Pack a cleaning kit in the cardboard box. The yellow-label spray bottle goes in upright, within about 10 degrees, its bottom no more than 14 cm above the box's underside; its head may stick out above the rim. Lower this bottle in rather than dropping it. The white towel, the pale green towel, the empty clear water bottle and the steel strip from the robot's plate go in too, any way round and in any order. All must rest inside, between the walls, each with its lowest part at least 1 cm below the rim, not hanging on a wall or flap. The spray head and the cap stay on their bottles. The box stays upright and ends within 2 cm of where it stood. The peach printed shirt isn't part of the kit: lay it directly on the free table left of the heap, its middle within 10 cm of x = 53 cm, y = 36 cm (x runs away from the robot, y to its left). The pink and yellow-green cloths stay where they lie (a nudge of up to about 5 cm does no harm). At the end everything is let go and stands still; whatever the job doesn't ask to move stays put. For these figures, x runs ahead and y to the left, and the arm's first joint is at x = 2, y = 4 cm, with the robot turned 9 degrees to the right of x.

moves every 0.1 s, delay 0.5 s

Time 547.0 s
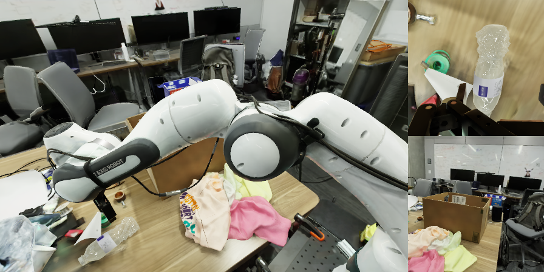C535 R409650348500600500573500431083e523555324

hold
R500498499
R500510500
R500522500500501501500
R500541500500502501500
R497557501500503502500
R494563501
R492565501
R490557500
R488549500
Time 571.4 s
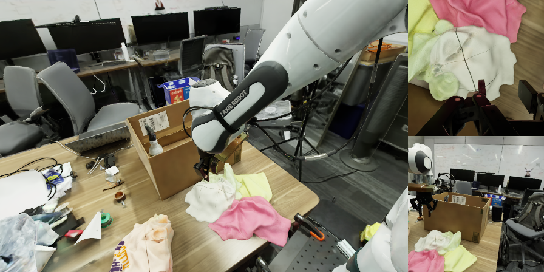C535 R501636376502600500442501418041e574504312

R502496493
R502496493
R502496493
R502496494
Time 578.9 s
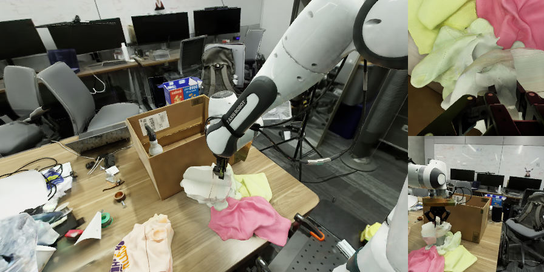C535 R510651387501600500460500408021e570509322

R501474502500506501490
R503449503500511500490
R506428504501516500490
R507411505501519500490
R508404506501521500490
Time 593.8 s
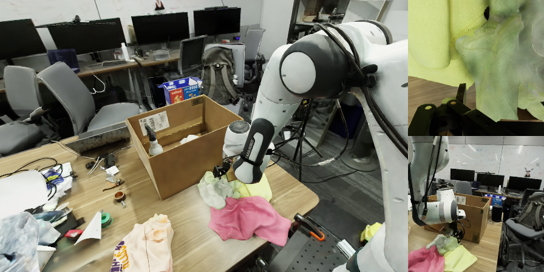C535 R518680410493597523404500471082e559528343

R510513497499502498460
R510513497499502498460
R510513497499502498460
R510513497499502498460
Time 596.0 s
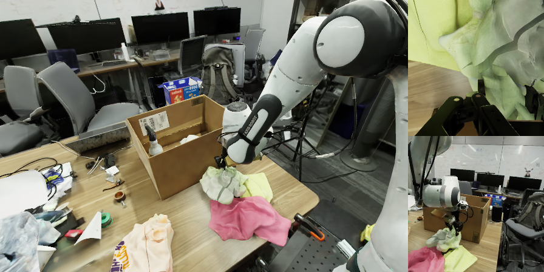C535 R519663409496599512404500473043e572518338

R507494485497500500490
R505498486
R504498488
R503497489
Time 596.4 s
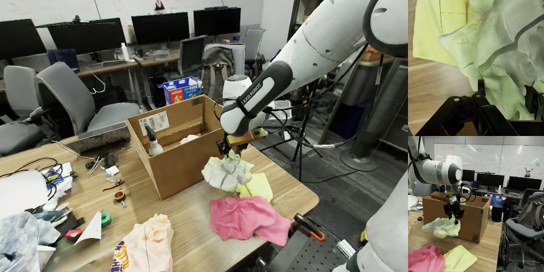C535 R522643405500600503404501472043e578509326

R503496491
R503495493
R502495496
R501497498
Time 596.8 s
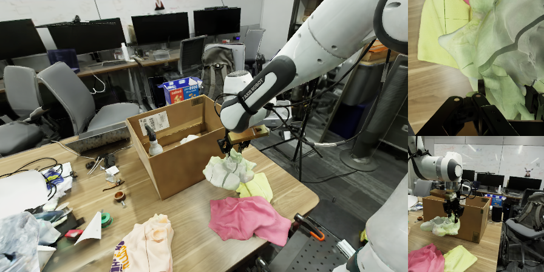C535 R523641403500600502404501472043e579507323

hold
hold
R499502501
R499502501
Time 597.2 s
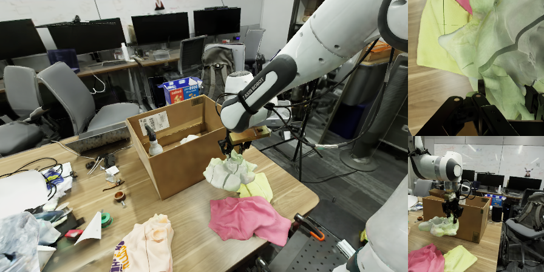C535 R524641401500600500404500472043e580507322

R499502502
R499502502
R499502502
R499502502
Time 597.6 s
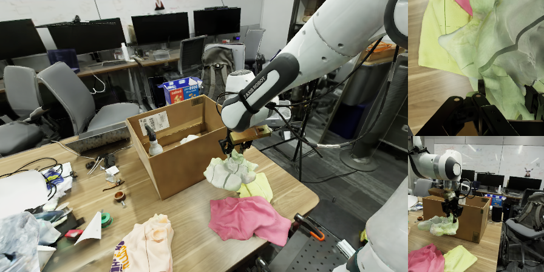C535 R524640401500600500404500472043e580506321

R499502502
R499501502
R499501502
R499501502
R499501502
R499500502
R499500502
R499500502
R499500502
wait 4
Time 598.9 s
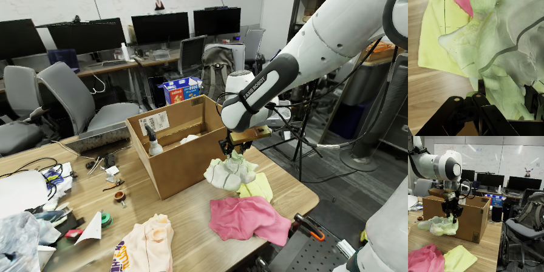C535 R524640400500600500404500472042e580506321

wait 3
R500486501500501500490
R500472501500503500490
R500446501500505500490
R501424500500507499490
R501407499500509499490
R501399497500510499490
R494402505500511500490
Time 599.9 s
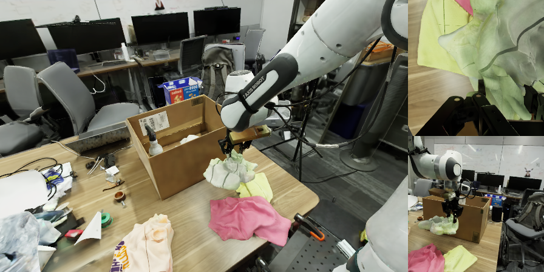C535 R523639402499600500404499473042e580506320

R488409514501511500490
R475429534502509501490
R465449550502507502490
R456474565502505502490
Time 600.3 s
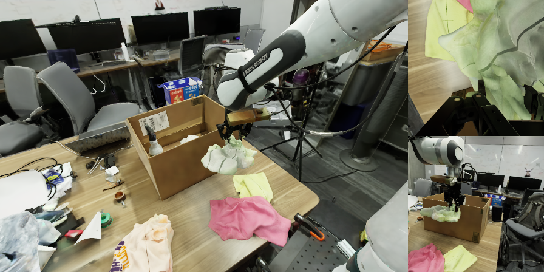C535 R523621404499600500403499478042e582504314

R451493576502504501490
R449505583502503501490
R447509586503502501490
R448515586503502500490
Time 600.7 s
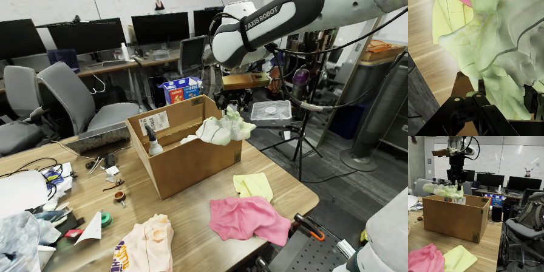C535 R519593410497600504401498486042e584502309

R449519585504502500490
R453536577503503500490
R458552569503503499490
R468571553501503498490
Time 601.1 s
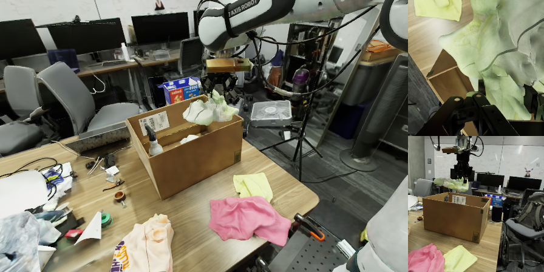C535 R506588430493599509401494487042e578508324

R476582541501503498490
R482587531501502498490
R486587527502502498490
R489582522503502498490
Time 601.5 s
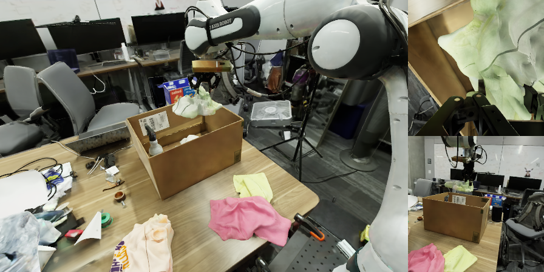C535 R491596454489599512401491487042e567526345

R490578519503502498490
R492568516504502498490
R493560514504502499490
R495552512504502499490
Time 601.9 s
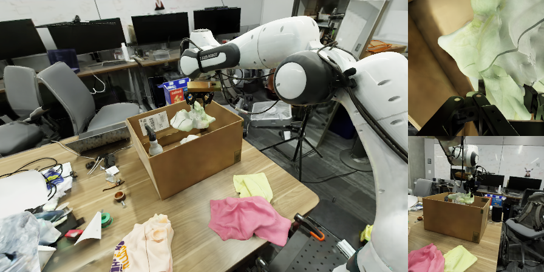C535 R486619462490599510401491488042e560542355

R496548510504502499490
R498537509504502499490
R498529508504501499490
R498518507504501498490
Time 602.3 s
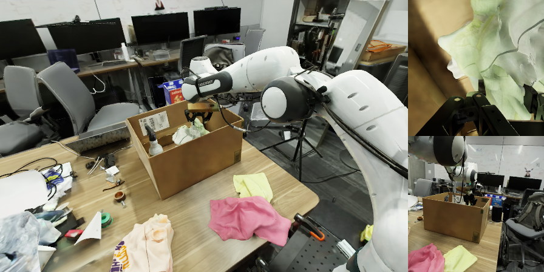C535 R484644465491599509401492488042e557556360

R498511506504501498490
R500508505503501498490
R501509505503501498490
R502509505503502498523
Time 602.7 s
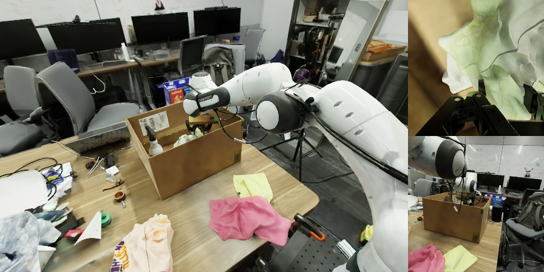C535 R484659466490599510401491488042e555564362

R502508505503502498523
R502508505503501498523
R502507504503501498517
R501505504503501498509
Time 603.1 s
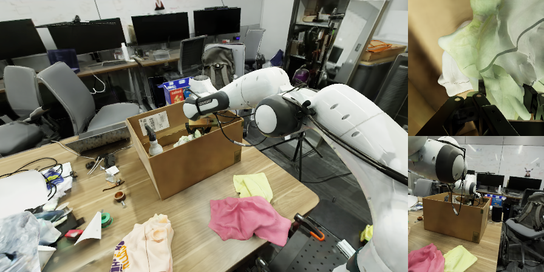C535 R483661467490599511401491488042e555567362

R500503503502502498500
R500501502
hold
hold
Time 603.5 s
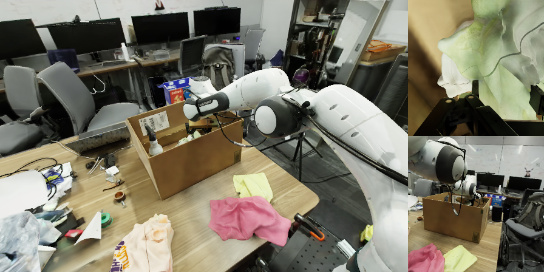C535 R483663467490599512401491488063e554567362

hold
R501488500
R501476498
R502454496
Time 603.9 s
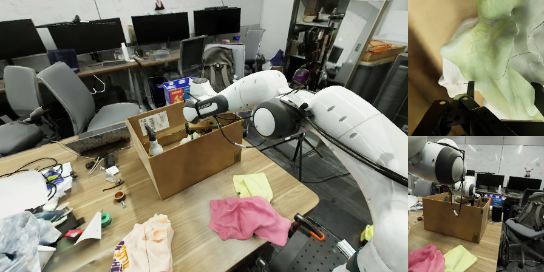C535 R483663468491599513401493489065e554568362

R504435492497500499500
R506418487496499498500
R506410482495499498500
R505410474494496497500
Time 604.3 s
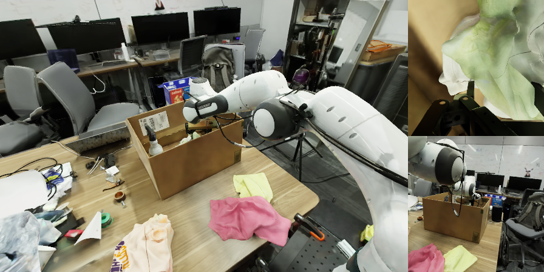C535 R483663469491599514401493489065e554568362

R503413466493494497500
R500420455491489497500
R498424448490486496500
R498430442489483496500
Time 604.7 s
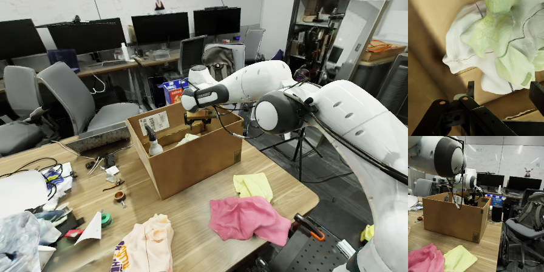C535 R483643471492598516401494490065e554560360

R497432441489482496500
R498444447490483497500
R498454454491485498500
R499472467493489499500
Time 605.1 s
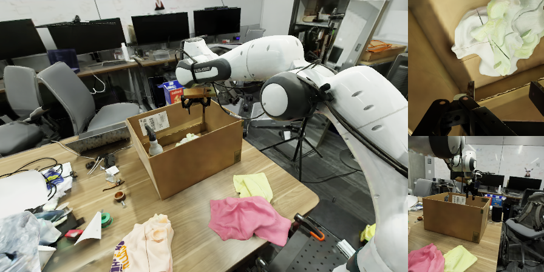C535 R484620465495599514401497486065e555549357

R500486477494492500500
R500496483495494501500
R501499486495495501500
R500499486495495501500
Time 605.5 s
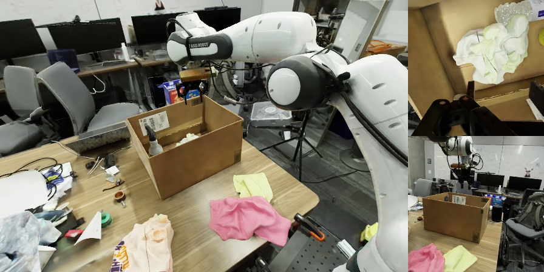C535 R482599452499600507404501472065e555540352

R501499486495496501500
R500499488496497501500
R501498491497498501500
R502498494
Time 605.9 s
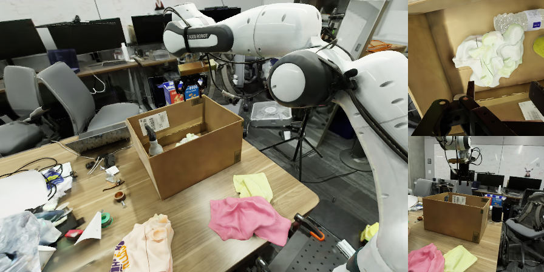C535 R482596449500600506405502469065e555538350

R503498496
R502499498
R501500499
R500500499
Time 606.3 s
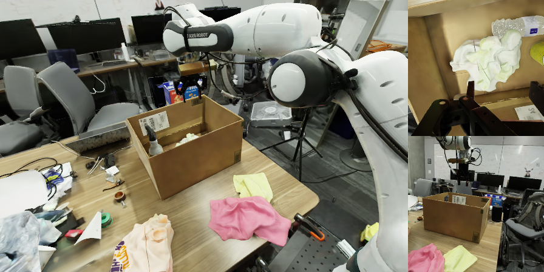C535 R482596447499600503406500466065e556538350

hold
hold
hold
hold
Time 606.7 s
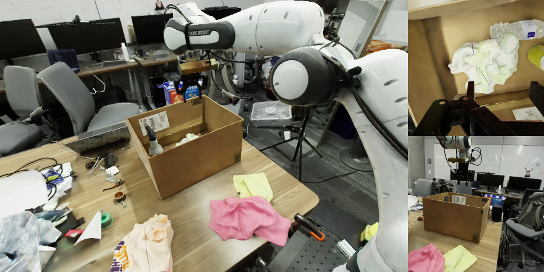C535 R482595446499600502406499465065e556537350

hold
hold
hold
hold
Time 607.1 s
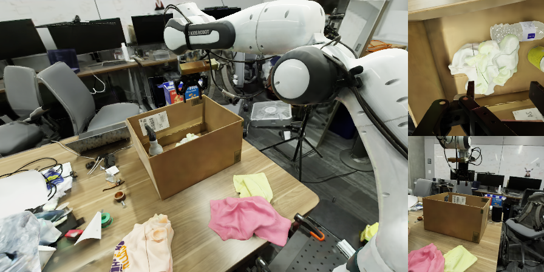C535 R483596445499600501406500465065e556537350

hold
hold
hold
hold
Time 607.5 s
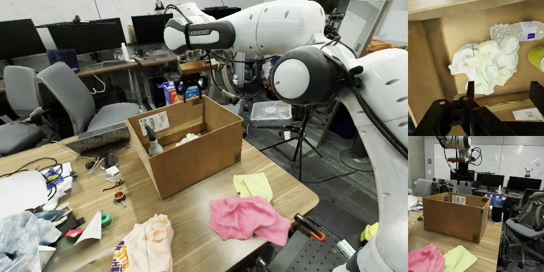C535 R483596445499600501406500465065e556537350

hold
hold
hold
hold
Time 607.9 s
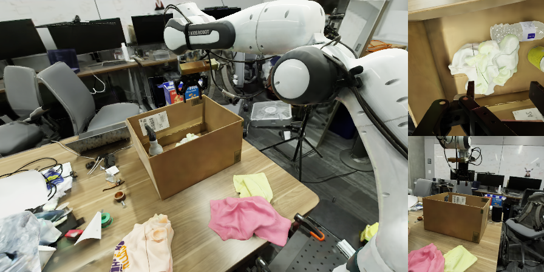C535 R483596445499600501406500465065e556537350

hold
hold
hold
hold
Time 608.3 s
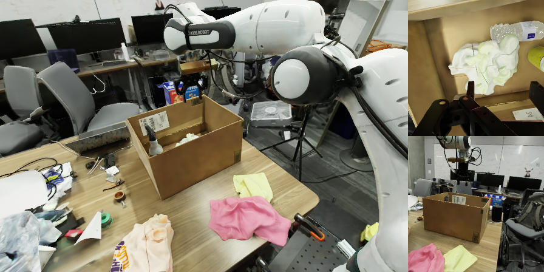C535 R483596445499600501406500465065e556537350

done
